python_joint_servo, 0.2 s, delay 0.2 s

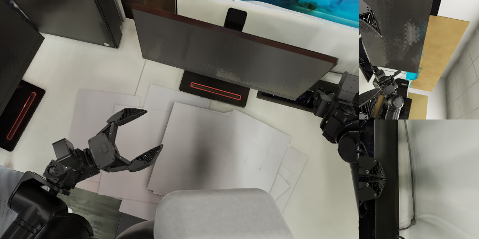R joints -22 -38 23 -88 -63 45 -29, 571 -322 49, 64 -4 -76, -6 -100 0, 0. L joints 55 35 13 -136 42 -12 -37, 289 141 321, 63 -77 11, -77 -61 18, 92. Camera 146 54 1129, 21 5 -98, 22 -98 0
right.servo_j([-0.378, -0.655, 0.399, -1.539, -1.094, 0.794, -0.498])
right.gripper.move(0.000)
left.servo_j([0.958, 0.606, 0.226, -2.368, 0.730, -0.212, -0.648])
left.gripper.move(0.092)

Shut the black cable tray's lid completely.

right.servo_j([-0.360, -0.657, 0.405, -1.540, -1.084, 0.778, -0.489])
